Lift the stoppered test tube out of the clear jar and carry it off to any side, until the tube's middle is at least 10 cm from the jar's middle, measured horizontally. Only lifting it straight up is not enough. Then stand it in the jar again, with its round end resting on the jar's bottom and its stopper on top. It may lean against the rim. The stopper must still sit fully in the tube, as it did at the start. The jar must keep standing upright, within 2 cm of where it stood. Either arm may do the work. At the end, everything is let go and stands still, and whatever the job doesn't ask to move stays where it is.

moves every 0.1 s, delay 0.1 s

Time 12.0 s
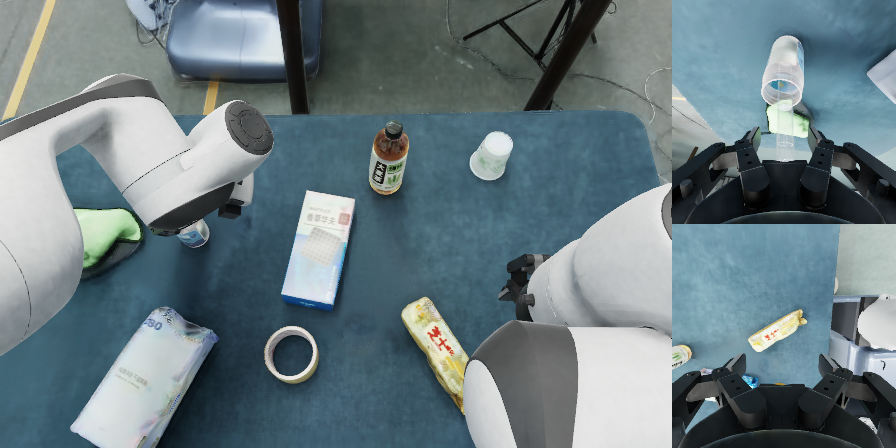C568 R550645272498600499498499400085e550559154 L422682333438578507501510400061e429566233

L517476496500500500520
L524461495499500500511
L525454494
L520451496
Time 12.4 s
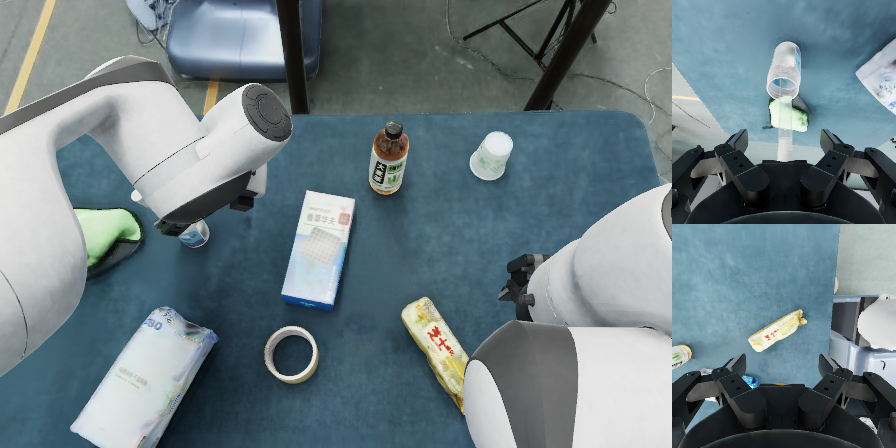C568 R550645272498600499498499400085e550559154 L430670332438578507501510401085e431563229

L516452497
L508468498
L504482498
L500497498
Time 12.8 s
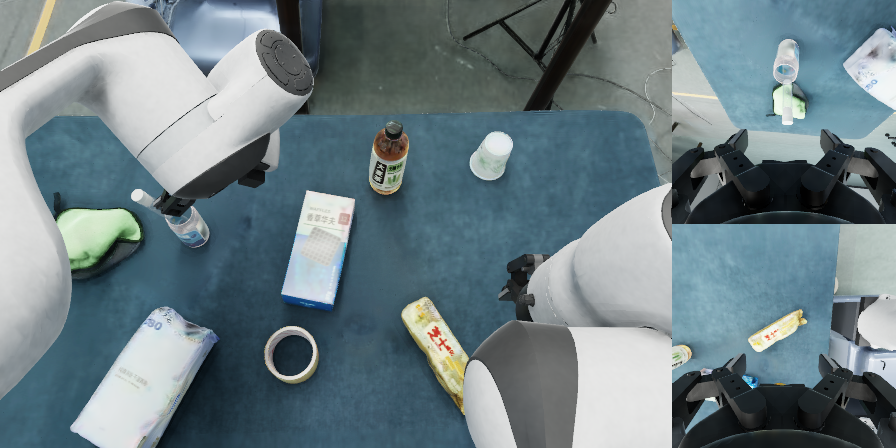C568 R550645272498600499498499400085e550559154 L435653331438578507501510400085e433560223

hold
hold
hold
hold
hold
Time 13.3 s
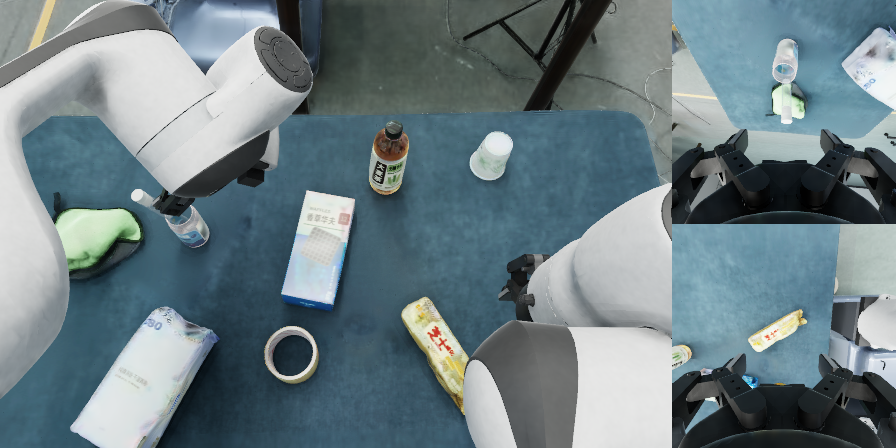C568 R550645272498600499498499400085e550559154 L435653331438578507501509400085e433560223

hold
hold
hold
hold
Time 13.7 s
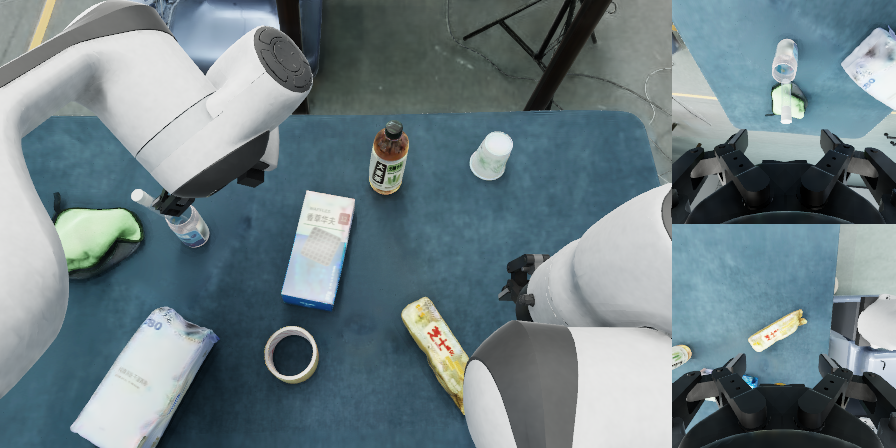C568 R550645272498600499498499400085e550559154 L435653331438578507501509400085e433560223

hold
hold
hold
hold
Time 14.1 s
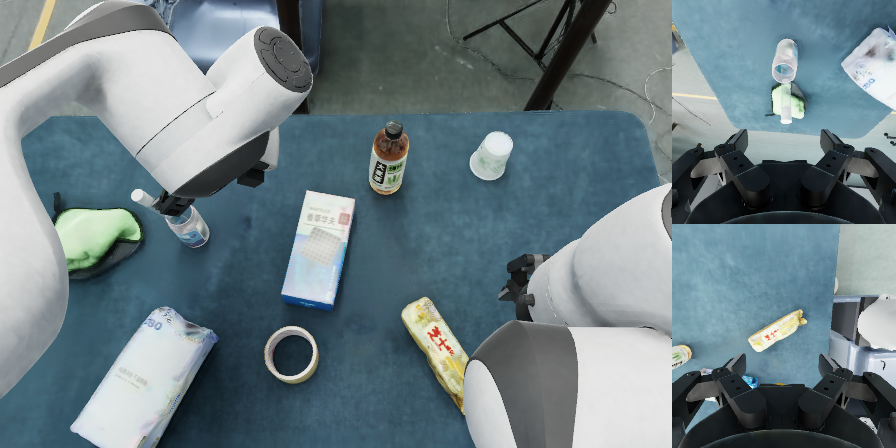C568 R550645272498600499498499400085e550559154 L435653331438578507501509400085e433560223

done
